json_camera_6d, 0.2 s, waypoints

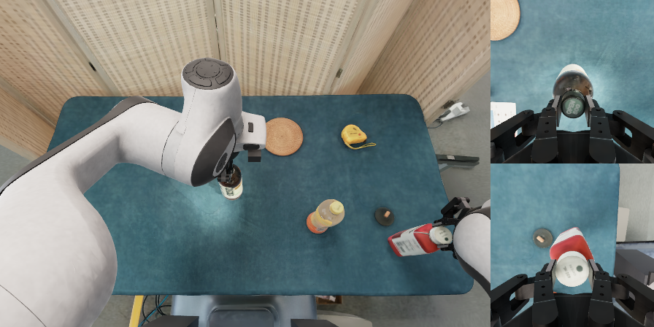R 448 162 592, 1 38 92, -1 92 -38, 37. L -45 9 655, 1 41 91, 0 91 -41, 28. Camera 852, -1 -39 -92
{"right": {"position": [0.448, 0.162, 0.592], "rotation": [1.000, 0.009, -0.013, -0.013, 0.924, -0.383], "gripper": 0.037}, "left": {"position": [-0.045, 0.009, 0.655], "rotation": [1.000, -0.003, -0.015, -0.003, 0.914, -0.406], "gripper": 0.028}}

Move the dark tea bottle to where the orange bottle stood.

{"right": {"position": [0.400, 0.099, 0.619], "rotation": [1.000, 0.026, -0.015, -0.030, 0.920, -0.392], "gripper": 0.000}, "left": {"position": [-0.111, 0.052, 0.635], "rotation": [1.000, -0.005, -0.007, 0.002, 0.920, -0.391], "gripper": 0.000}}
